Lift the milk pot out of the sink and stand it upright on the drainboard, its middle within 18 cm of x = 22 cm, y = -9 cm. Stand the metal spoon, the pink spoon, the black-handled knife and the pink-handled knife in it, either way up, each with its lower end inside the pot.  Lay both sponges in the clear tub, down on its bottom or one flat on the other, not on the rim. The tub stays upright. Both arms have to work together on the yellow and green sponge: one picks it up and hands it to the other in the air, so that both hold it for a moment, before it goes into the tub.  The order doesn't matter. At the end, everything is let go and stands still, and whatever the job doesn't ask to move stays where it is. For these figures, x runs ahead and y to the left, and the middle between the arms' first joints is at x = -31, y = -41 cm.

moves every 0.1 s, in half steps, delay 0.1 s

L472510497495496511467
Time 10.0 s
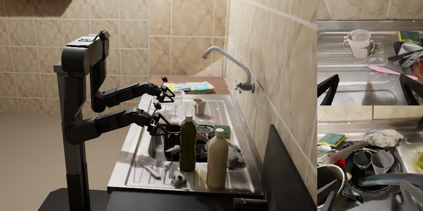C520 R512672638592540494492502400100e395680637 L523671748592537490490498400099e407680770

L445516493492490521466
L437512490490490519480
L438510484488490519500
L437508488488490521500
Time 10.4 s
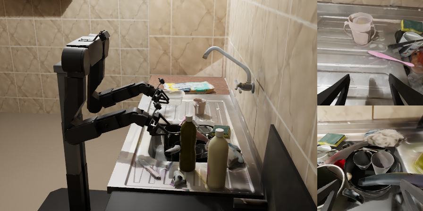C520 R512672638592540494492502400100e395680637 L514675748586551494496493400064e401680767

L440506488490490517500e462496486
L439510496490486519500e463496492
L435512496492486523500
L460502500495490513500
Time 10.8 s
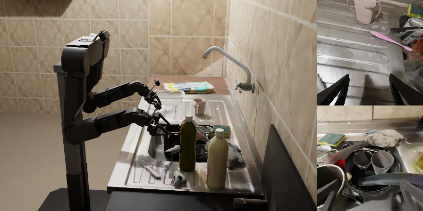C520 R512672638592540494492502400100e395680637 L501680748576565498508487401065e395680763

L470500503493488511500
L468504521494478517500e496500498
L476500539495470515500e508502501
L486496546499474514500
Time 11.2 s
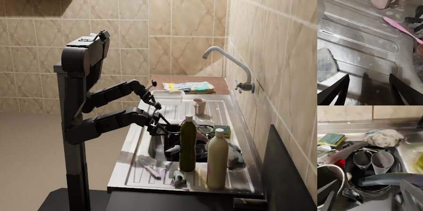C520 R512672638592540494492502400100e395680637 L493682752567574505523485404065e392680761

L504492562503470510500
L524482576506464503500
L523488550502476502500e545506508
L523498546503478506500e545504510
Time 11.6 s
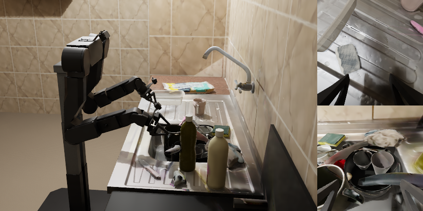C520 R512672638592540494492502400100e395680637 L493681764558579520544490411065e397680761

L520500556507474509500
L526494556506476503500
L520512538504478504500
L509532529505476508500
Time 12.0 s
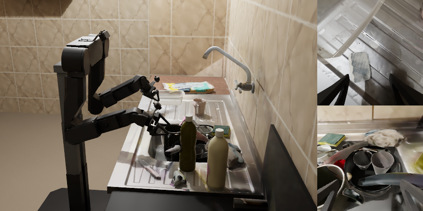C520 R512672638592540494492502400100e395680637 L495681773551581531558495418065e404681760

L510540515503478508500
L510526501500486504500
L507524493496494504500
L506520497498494502500
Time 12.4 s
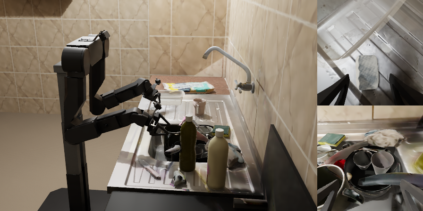C520 R512672638592540494492502400100e395680637 L496686777543582539567500426065e406682758

L506518497
L505518493
L503518494498496500500
L501520494
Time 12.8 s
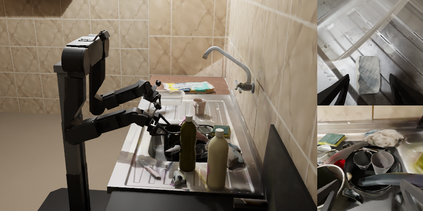C520 R512672638592540494492502400100e395680637 L496689777542581541569501427065e406682757

L501522492
L501516494
L501510492e504500504
L501506492e504500504
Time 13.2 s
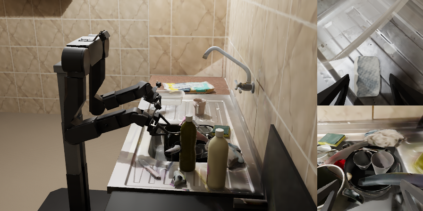C520 R512672638592540494492502400100e395680637 L496691777542581541570500428065e406682756

L503504494
L502504498
L502504498
hold
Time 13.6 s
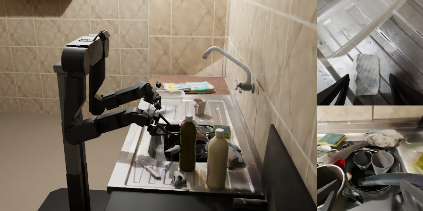C520 R512672638592540494492502400100e395680637 L496692777541582540570500429065e406682756

hold
hold
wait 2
L500504504
L499510508
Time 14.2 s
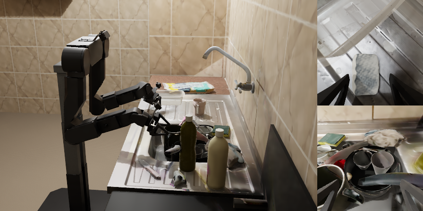C520 R512672638592540494492502400100e395680637 L497692776541582540570499428065e406682756

L497510510
L493510513
L491512513
L489512513
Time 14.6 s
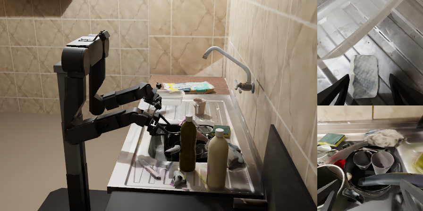C520 R512672638592540494492502400100e395680637 L497693776542582539569499428065e406682757

L491512511e494498521
L493512509e496498522
L497512506
L496514500
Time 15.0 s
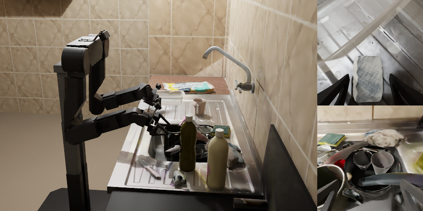C520 R512672638592540494492502400100e395680637 L497695778542582540570499428065e406681760

L494514501
L492514501
L492514501
L494514501e497498514
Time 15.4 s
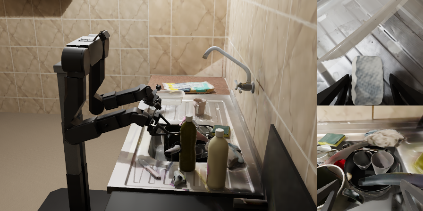C520 R512672638592540494492502400100e395680637 L497697778542582540570499428065e405681760

L494514501e498498516
L494518501
L500500500500500500500
hold
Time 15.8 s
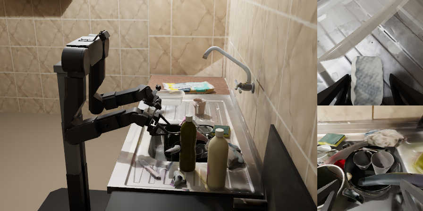C520 R512672638592540494492502400100e395680637 L497697778543581540570498429065e405681762

hold
hold
R510498521501488512460 L496500502500500500460
R518496540502476522460 L495498507500500500460
R533478547500470520460 L496498504500500500460
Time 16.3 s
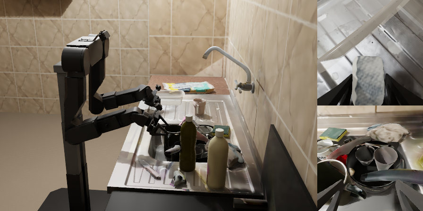C520 R512674641588547499497503400074e397680636 L497697778543581540570498429046e405681762

R535478545498470520473 L496498504502500500460
R533488547500470522489 L496498504502500500460
R531492547500472524500 L497498506502500500460
R531492545500472524500 L495480490500500498490e501500506
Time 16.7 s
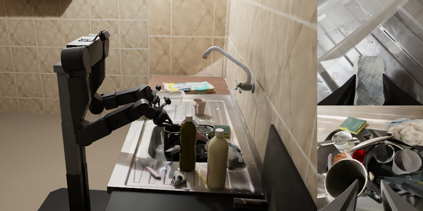C520 R517671652577561518518506402036e411678630 L497697778543581540570498429041e405681762

R531492547500470524500 L493462475500502498490e504500498
R530494543499472526500 L503440466495512488490
R530494543501472526500 L511428467486518481490
R533494545500472524500e587454463 L522426476484522480490
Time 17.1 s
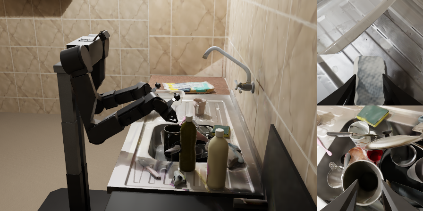C520 R522669662558574534537513408036e427673627 L497691773546582534566494425041e406681764

R531496545501472526500e588446457 L533430487484524478490
R528502537495470527500 L549436489486522477490
R530500539499472526500 L561438492486522477490
R529502545501472528500e592418459 L568444499486522477490
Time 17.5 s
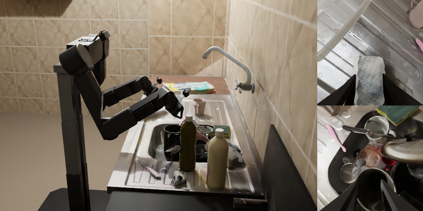C520 R526668672535582546553523418036e444664622 L503682767559580512550476417041e408680770

R528504537495472529500e596402454 L564450514490520479490
R531518509491474527500 L551462527495518486490
R531526507495474529500 L546472542501518492490
R528544497497476532500e570414497 L536482563508518497490
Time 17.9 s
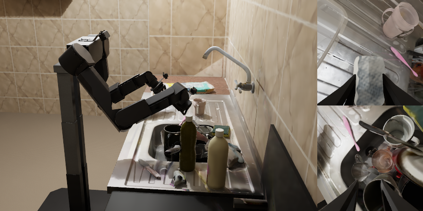C520 R531667681509585552565534432036e461648617 L513674768568573494531464412041e415677780

R530554483493476529500 L528488580514516501490
R524554477493480527500 L517494587518514502490e504452602
R511552489497484528500e557428530 L511498587519512504490e498448601
R504542498494484523500 L504502578521512506490
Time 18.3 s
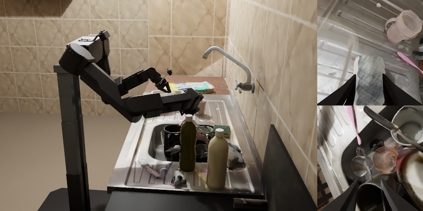C520 R534675681483584552570548447036e473633619 L518671781567574491518472406041e417671796

R502538496492488517500 L497514571517510508490
R496532502496488517500 L497514567515510509490
R492532505495488515500e538450556 L497510569515506507490e490452561
R500526498491492511500 L499506554511504505490e493458551
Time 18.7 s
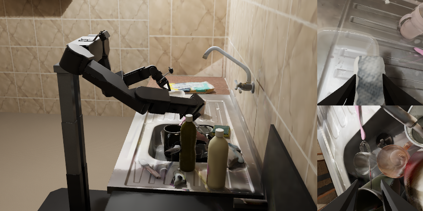C520 R532681683466580550569557456036e481623626 L518672794563577494509484402040e415662809

R501520494492498505500 L496516541513506507490
R500518498 L498522522509506505490
R494514503498500500500 L496526519507506505490
R492514503e508488515 L498520516507504505490
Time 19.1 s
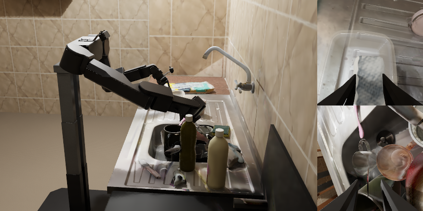C520 R532684684463580547569558456036e484619633 L518674801561579497505492400040e414656816

R492516503498498502500e510486519 L498516516506502503490
R495514490490494501500 L499514514506504503490e498482518
R506500501 L497516514506504503490e498480520
R503500508 L498514516506504503490
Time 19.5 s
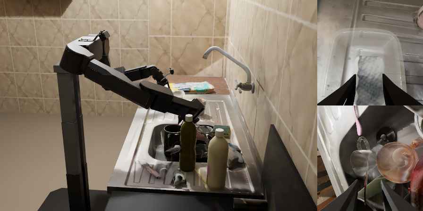C520 R530687684461580546568559456036e485618635 L518676804560580499503496400040e414654819

R501502506 L497512510
Re507488513 L498510504
Re507488511 L498506500
R503500492494496499500 L498504500
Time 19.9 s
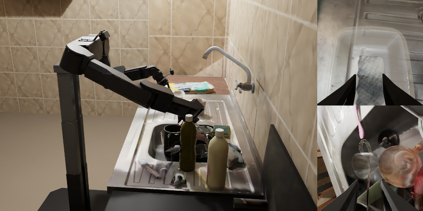C520 R529688685461579547568560457036e486618636 L518677805559581500502498400040e413652820

R506494499 L498504500
R506494501 L500504500
R504494502
R502496500
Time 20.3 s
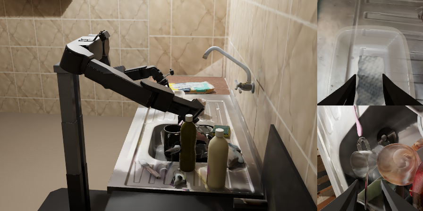C520 R530688685461580546568559457036e486617637 L518678805559581499501498400040e413652820

hold
hold
hold
R496498504500500500464 L500526500
R494494505500500500464 L500554500
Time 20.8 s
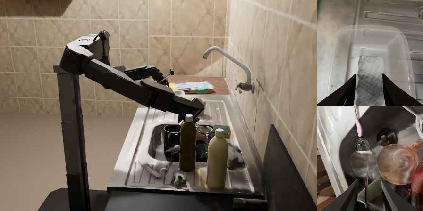C520 R530687685461580546568559456029e486617636 L518678805560580499501498400040e413652820

R492494501500498500479 L492580501
R495498492 L490588499499498506490
R499504488e504490500 L491572491497498506490
R499504490e504488504 L493550493
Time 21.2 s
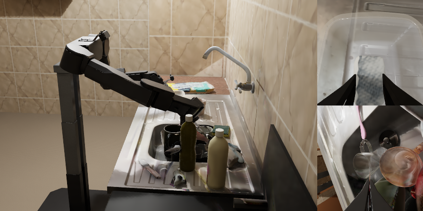C520 R529686687461579547568559457001e486616636 L518689807560580500501499400040e412653819

R501504488 L497526492
R499502494 L495518492
R501488494 L497514488498500500518
R505474491 L497512488498500500518
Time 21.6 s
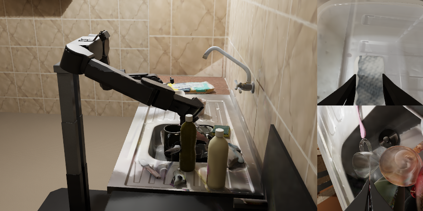C520 R529686686461580546568559457001e487614635 L518693807559581500501499400041e412654819

R505452491497500494500 L495512488498500500516
R502438498499500488500 L495510488
R488430501496494484500 L495512488
R476436504494494484500 L499506492
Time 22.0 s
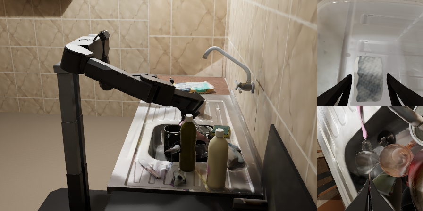C520 R532677684467583545570554453001e486608628 L518694807559581500501499400056e412654818

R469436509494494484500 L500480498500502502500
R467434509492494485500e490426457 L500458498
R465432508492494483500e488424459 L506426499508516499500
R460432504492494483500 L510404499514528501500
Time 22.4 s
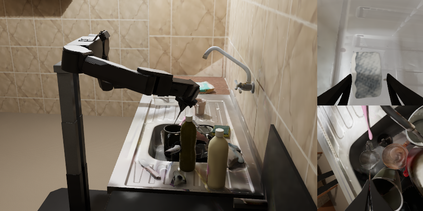C520 R529664684479589541575542449000e484595617 L516693804555584497498498400057e412654819

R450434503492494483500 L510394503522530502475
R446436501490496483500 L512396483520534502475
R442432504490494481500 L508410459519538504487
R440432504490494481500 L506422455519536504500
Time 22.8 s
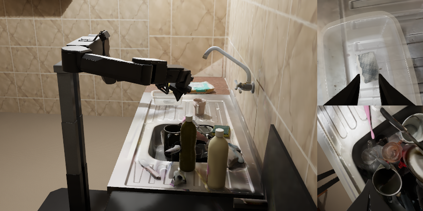C520 R524650684493593535580527446000e480583609 L515678803548588497478509403030e417645826

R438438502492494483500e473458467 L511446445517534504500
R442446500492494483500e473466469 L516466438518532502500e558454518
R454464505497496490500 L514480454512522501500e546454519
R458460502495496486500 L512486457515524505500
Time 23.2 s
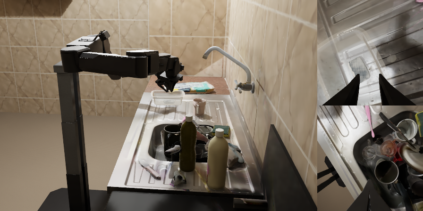C520 R515637684506595529582512444000e475574603 L516673792542591496456516412031e426638829

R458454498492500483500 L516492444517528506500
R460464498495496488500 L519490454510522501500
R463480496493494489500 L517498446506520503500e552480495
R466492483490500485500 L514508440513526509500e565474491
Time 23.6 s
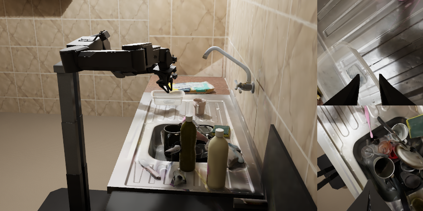C520 R510629684517595525583500444000e471567601 L517672783538593498442522422031e435635829

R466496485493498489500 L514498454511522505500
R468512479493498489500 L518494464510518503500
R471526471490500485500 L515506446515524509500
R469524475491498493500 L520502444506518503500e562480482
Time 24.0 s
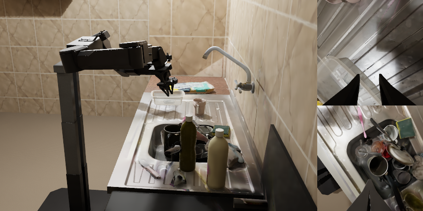C520 R507627681530593521581486443000e469565599 L518675774531595501428524435031e444633826

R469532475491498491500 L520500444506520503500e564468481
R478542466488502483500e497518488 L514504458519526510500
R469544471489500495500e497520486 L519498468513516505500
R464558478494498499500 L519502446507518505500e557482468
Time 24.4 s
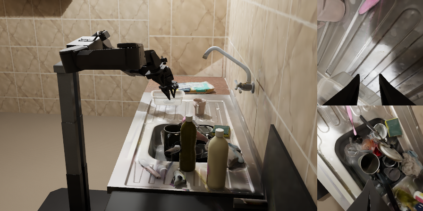C520 R505630676543589515577472443000e468566597 L521676763526596504418525449031e456631821

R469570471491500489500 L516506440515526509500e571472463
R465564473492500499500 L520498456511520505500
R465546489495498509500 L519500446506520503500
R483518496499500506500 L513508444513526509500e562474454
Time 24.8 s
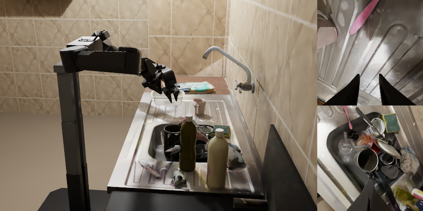C520 R502638672551586511574464443000e468569596 L523678753523597508410524464031e467628814

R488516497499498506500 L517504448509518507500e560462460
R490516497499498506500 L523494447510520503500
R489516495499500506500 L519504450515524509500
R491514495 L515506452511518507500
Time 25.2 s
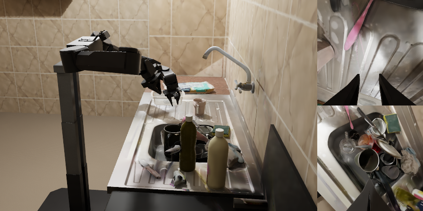C520 R502638672550586512575464444000e468570596 L524680743519597513404521481031e477624805

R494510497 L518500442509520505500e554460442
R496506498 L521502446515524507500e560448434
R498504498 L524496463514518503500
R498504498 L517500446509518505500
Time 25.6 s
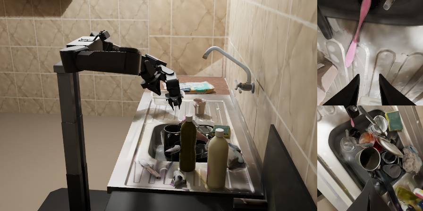C520 R501639672549587511575465444000e468570596 L526682732516597519401516499031e487619793

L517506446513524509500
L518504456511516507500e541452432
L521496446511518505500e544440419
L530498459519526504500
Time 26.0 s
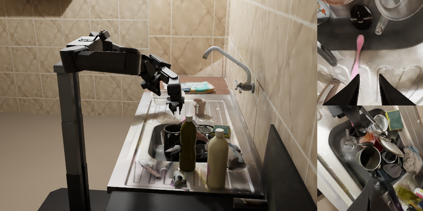C520 R501640671548587511575465444000e468570596 L527685721512597522402509515031e494616779

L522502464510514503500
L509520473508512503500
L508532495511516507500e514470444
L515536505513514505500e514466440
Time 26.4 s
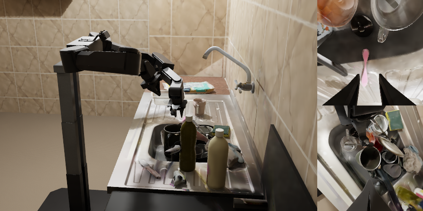C520 R501640671548587511575465444000e468570596 L529689714512596527405503530031e498611767

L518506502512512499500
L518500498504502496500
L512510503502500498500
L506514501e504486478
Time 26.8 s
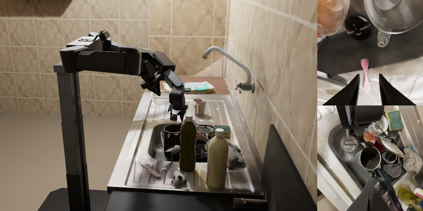C520 R501640671548587511575465444000e468570596 L530693715512594531407500536031e500609760

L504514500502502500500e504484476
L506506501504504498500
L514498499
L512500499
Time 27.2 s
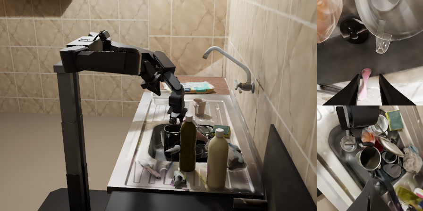C520 R501640671548587511575465444000e468570596 L529698715511594532407499537031e500608757

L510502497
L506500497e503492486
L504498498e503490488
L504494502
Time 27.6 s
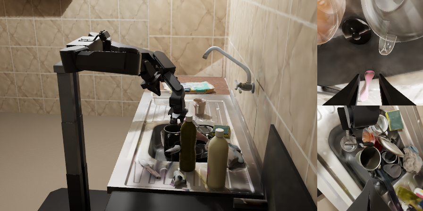C520 R501640671548587511575465444000e468570596 L530699715512594531407500537031e500608756

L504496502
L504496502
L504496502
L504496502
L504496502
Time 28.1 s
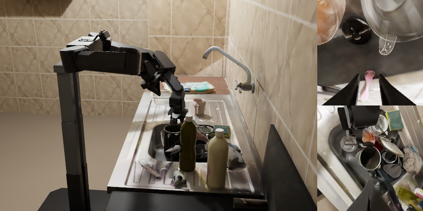C520 R501640671548587511575465444000e468570596 L530698715512594532407500537031e500608755

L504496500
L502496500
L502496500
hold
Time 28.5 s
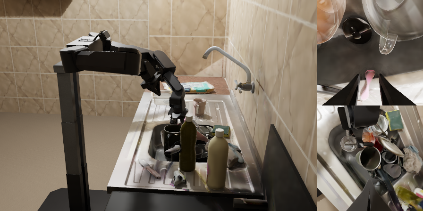C520 R501640671548587511575465444000e468570596 L530698715513594532407500537031e500607755

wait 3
L500500498500508502500
L498504496500518502500
L500504496502522498500
L493506493502522500500
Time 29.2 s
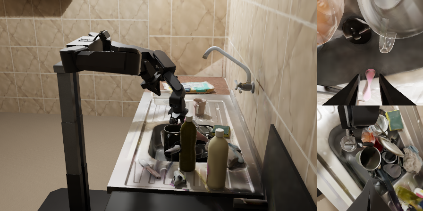C520 R501640671548587511575465444000e468570596 L531698715514594530410500543031e500607755

L491506493502514500468
L491508495502506500468
L491506493500504500483
L491506493500504500489
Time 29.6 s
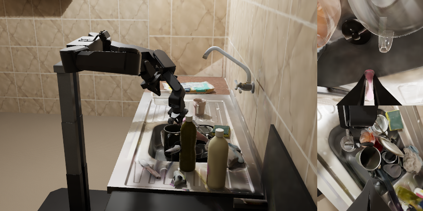C520 R501640671548587511575465444000e468570596 L531698715516594530413500549011e500606755

L491506495500504502489
L491506495502504502489
L491486495500504500490
L491466495498502500490
